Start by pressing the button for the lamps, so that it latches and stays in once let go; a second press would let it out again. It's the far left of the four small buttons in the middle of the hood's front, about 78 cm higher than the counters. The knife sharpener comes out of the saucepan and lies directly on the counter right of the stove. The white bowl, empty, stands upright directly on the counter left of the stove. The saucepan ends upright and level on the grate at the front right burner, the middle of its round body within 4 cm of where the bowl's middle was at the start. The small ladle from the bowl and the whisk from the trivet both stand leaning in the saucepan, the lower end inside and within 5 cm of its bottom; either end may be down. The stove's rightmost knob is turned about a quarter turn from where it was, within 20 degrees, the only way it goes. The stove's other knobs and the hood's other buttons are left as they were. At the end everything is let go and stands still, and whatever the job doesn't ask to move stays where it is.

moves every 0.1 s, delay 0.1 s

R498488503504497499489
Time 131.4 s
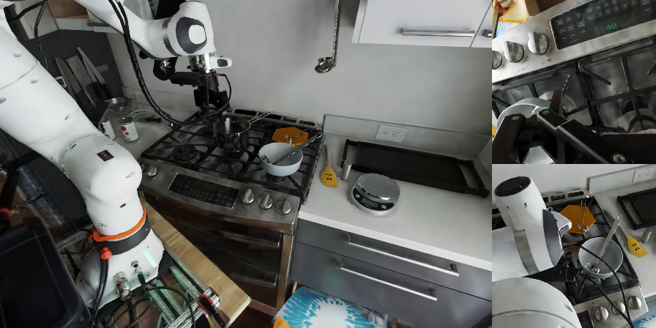C537 R471600444510599488426515565088e409494352

R496476505508495497489
R491451510517489495465
R485428513525485492475
R480409512531482491460
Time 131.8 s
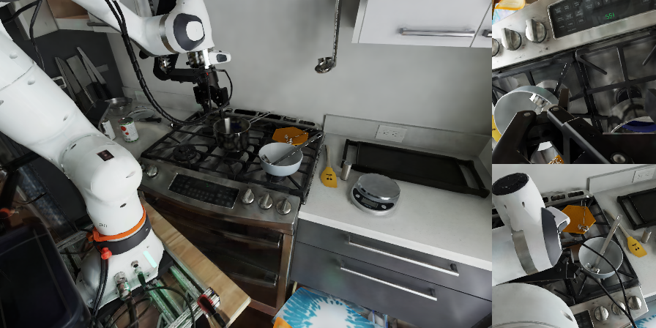C537 R472594448513599496423512562068e406494348

R476401508534481490469
R475400505535482489461
R476402505535484488474
R479405506534487488476
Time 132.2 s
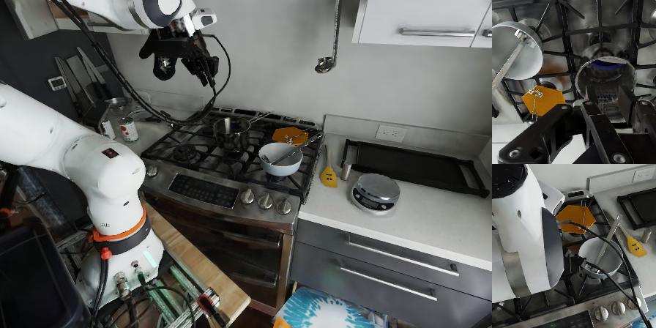C537 R468565454522593531414504551021e397500328

R481407508533489488491
R483408509533491488488
R485408510532492488500
R486408509532494488495
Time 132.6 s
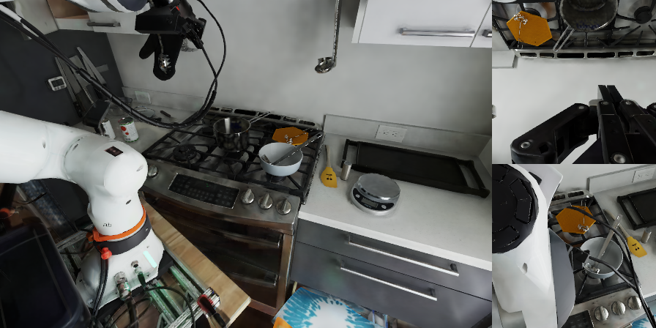C537 R464535458530573561410501543002e392508313

R487408508532496488500
R487407507532497488500
R487407507531497488500
R487410507530498488500
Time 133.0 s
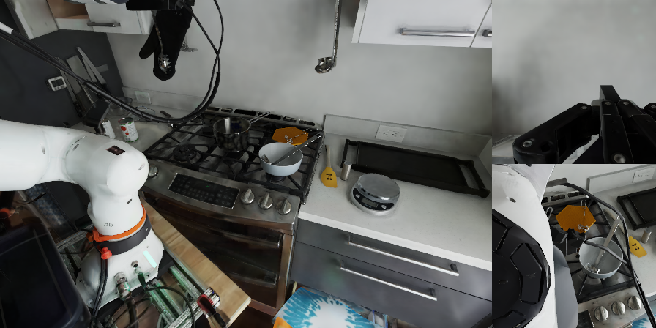C537 R461507463537543582409501541000e391512308

R487412508528498489500
R488422508524498491500
R490431510521498493500
R494447511516499495500
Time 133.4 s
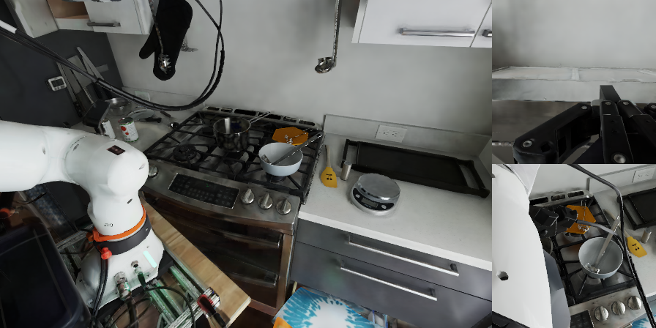C537 R458482463540513591408502540000e391512308

R496459512512499497500
R498473511507499499500
R499482509505499501500
R499487506503499502500
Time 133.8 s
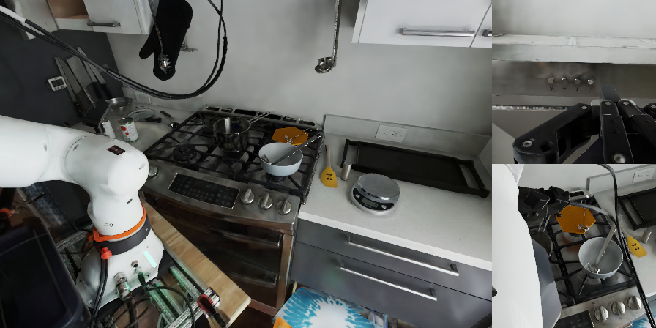C537 R457473465540502592408502540000e392510310

R498489505502499502500
R498490504
R498491504
R498493504
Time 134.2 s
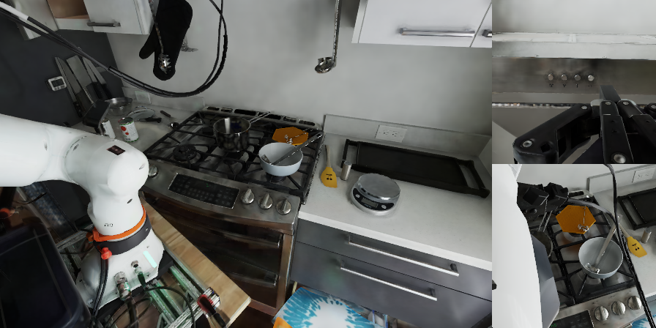C537 R458472466540501592408502540000e393509311

R498496504
R499498503
hold
hold
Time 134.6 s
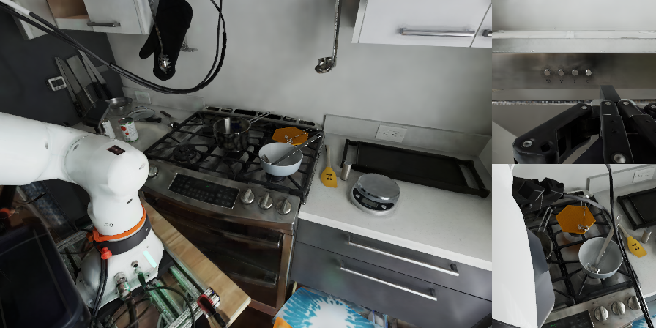C537 R457470467539500592408500539000e393508312

hold
R500501498
R500501498
R500501498
R500501498
R500501498
R500501498
R500501498
R503501501
R507502505
R510503509
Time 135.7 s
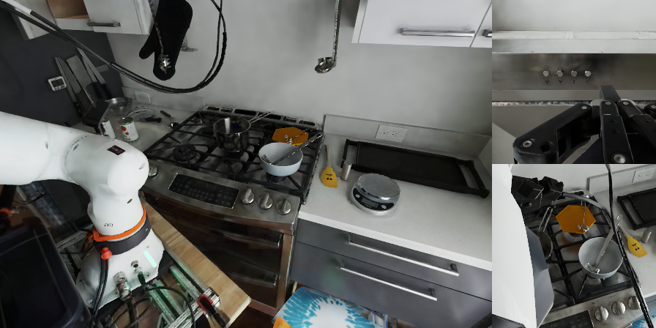C537 R457470467539500592408500539000e393508312

R513504512
R514503515
R514501517
R513498518
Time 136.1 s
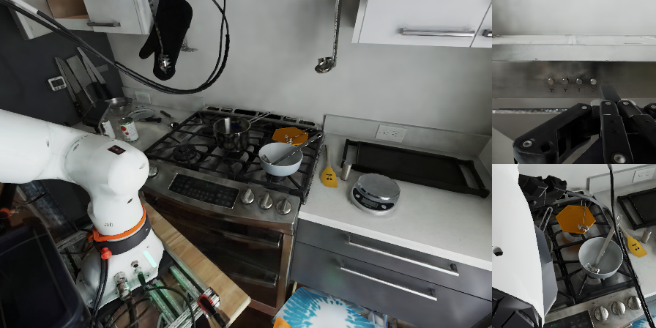C537 R460472469539502592408500539000e395507314

R512497518
R510496517
R509495516
R508495515
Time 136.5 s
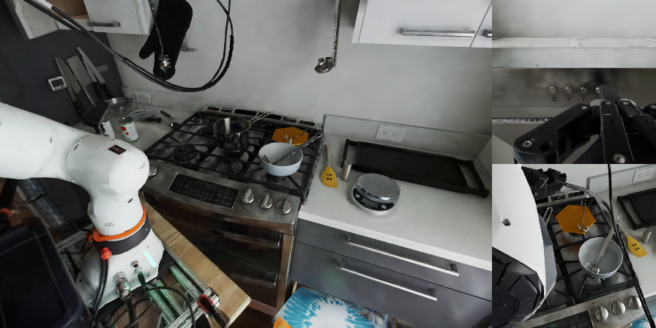C537 R462473472539502592408500539000e397504317

R507495514
R507495514
R507495514
R507495513
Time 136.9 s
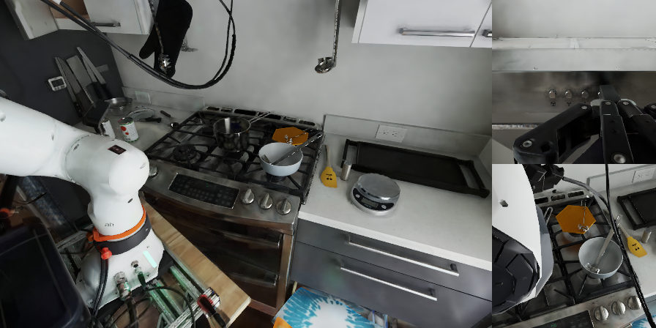C537 R464472475539502592408500539000e398503319

R506495513
R506495512
R507495514
R508495516
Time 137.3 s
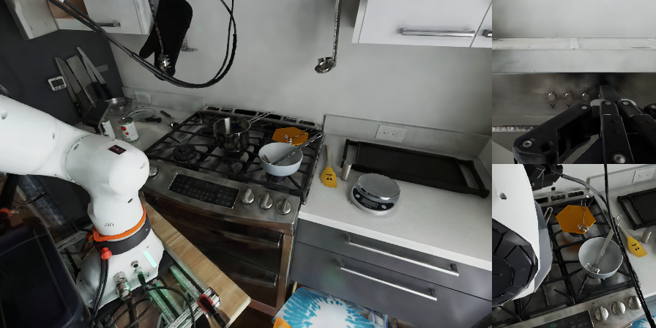C537 R464472476539502592408500539000e399502321

R509495518
R509495520
R510495521
R510495520
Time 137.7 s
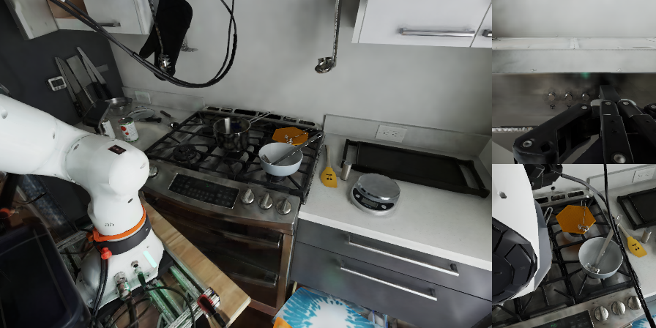C537 R464472477539502592408500539000e399502321

R509495519
R509495519
R509495519
R509495519
R509495519
R509495519
R509495519
R505495509
R501495500
R495497486
R488499472
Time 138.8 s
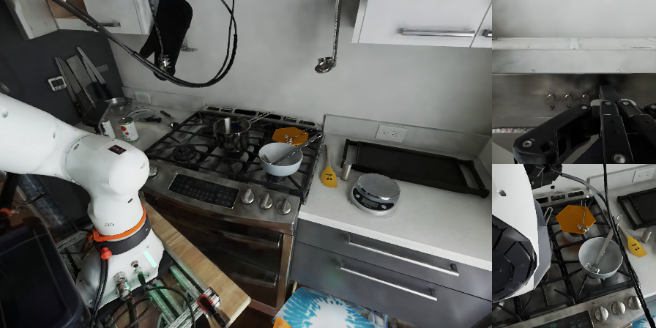C537 R464472477539502592408500539000e399502321

R482506463499500500500
R478517458497500501500
R479522461496500501500
R482523466497501501500
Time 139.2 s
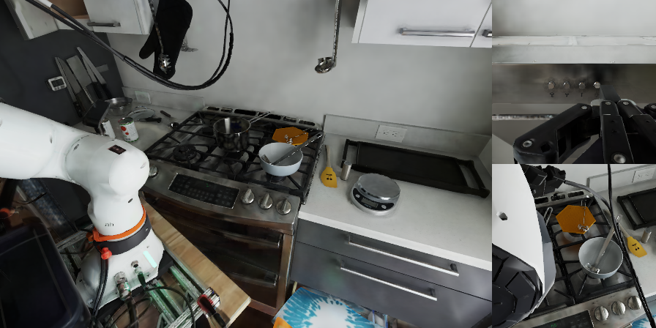C537 R461472471538503592408500538000e397505316

R488519477
R493515486
R497512492
R499509495
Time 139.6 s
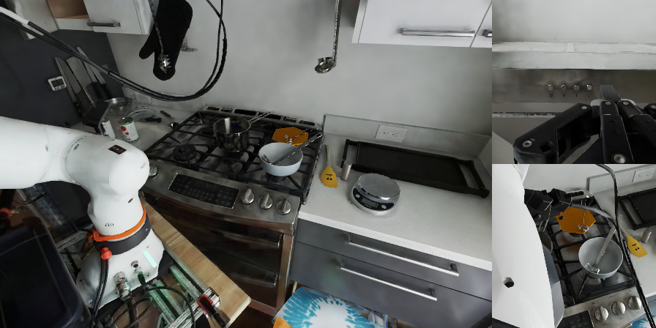C537 R457475465538505592408501538000e393510309

R499508496
R499505495
R499503495
R500500495
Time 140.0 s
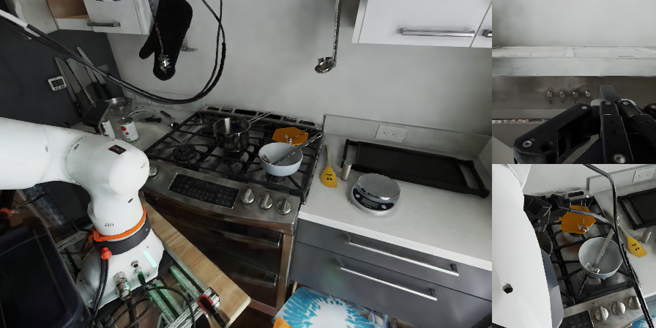C537 R457477465538506592408500538000e393511309

R501499496
R501499498
hold
R501499502
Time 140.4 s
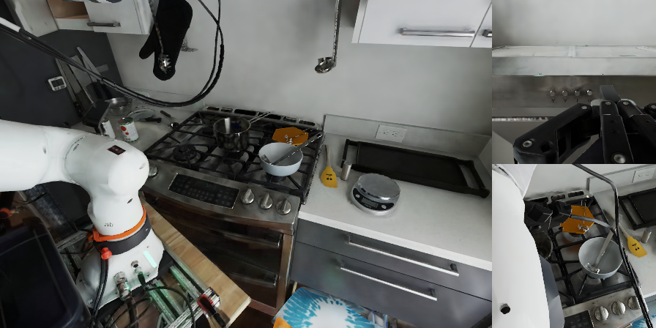C537 R457477463539505592408500539000e391512308

R501499502
R501499502
R501499502
R501500502
R501500502
R501500502
R501500502
R502513502496500502500
R503527501491500504500
R504554500483500507500
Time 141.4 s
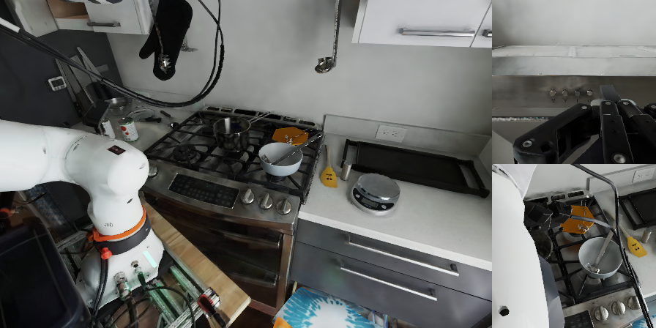C537 R457477463539505592408500539000e391512308

R505574498476500510500
R505589494472500512500
R504595489469500513500
R504597489469500513500
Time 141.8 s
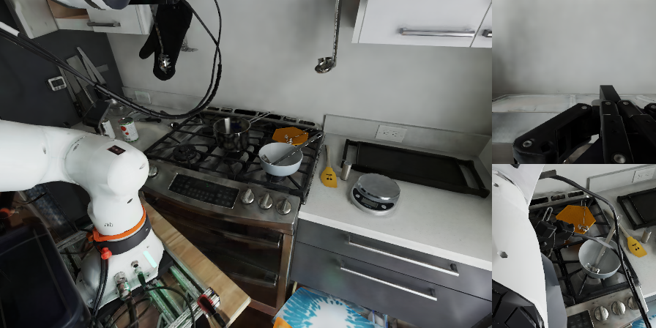C537 R459501465537532587408500539000e391512308

R504597490469500513500
R506596497470500512500
R509597506470499512500
R513596518470499512514
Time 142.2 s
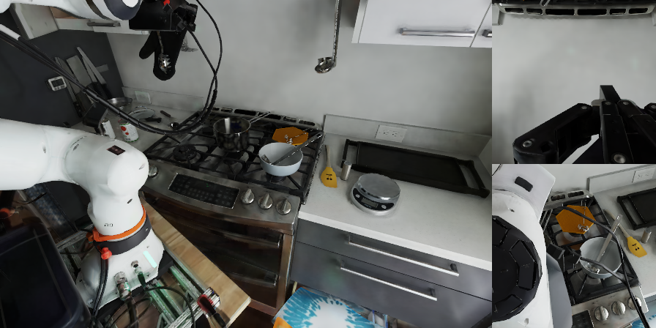C537 R460531462531562572408500540000e392510310

R516596526471499513500
R518592535472499512506
R520588542472499512494
R522583550473498512500
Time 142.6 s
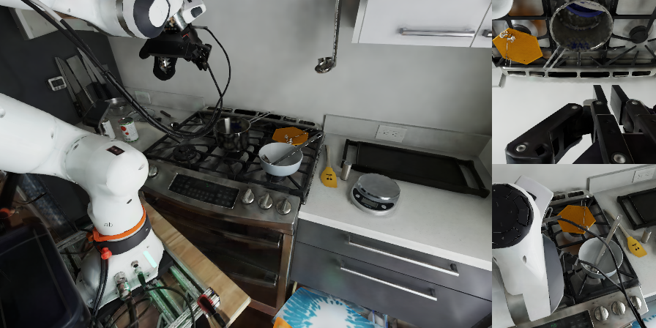C537 R464561466523583551408501540010e400501326

R523581556474498512500
R524579562476499511507
R524579565477499511507
R523576564478499510510
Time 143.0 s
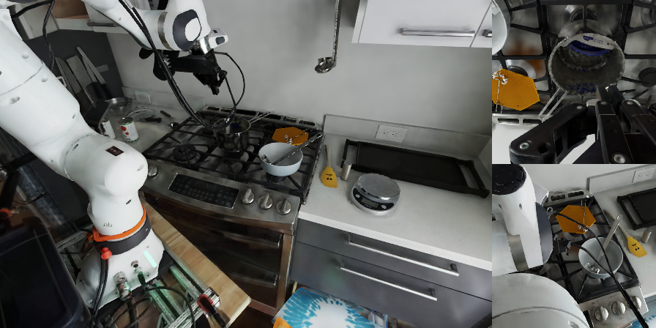C537 R472587478514595529408501540010e415494354

R521573562479498510500
R518561556481498509505
R515552550484499508500
R510536540488499506500
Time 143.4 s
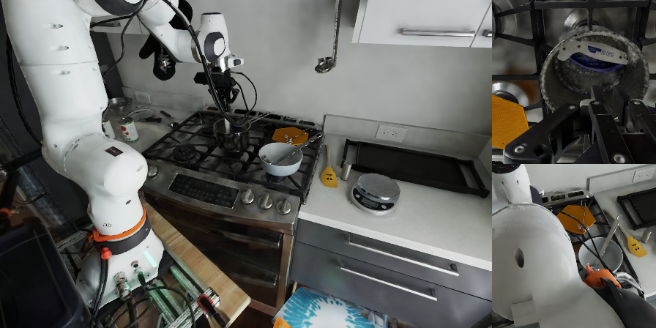C537 R479610492506599510408501540018e431500382

R505524532491499505500
R499509521494498504500
R495499514496498503500
R492494509498498502500
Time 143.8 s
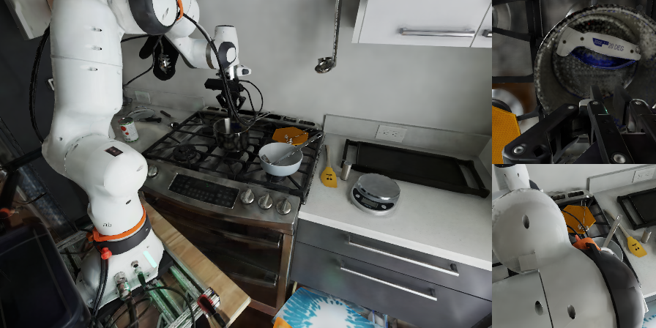C537 R483619499502600502409501541019e439508395

R491493506498498502500
R490494505498498502500
R490495504498498502500
R492496505
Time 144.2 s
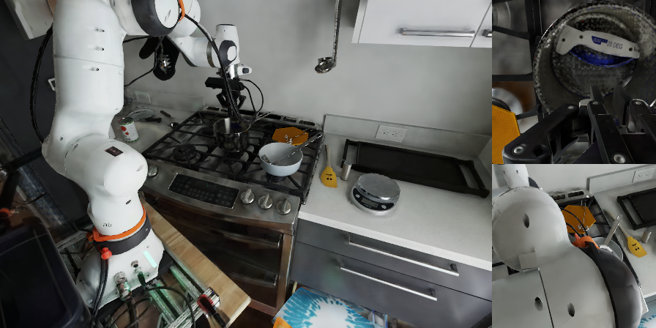C537 R483618500501600501409501540019e439509396

R495499504
R498501502
R500503501
R500503501
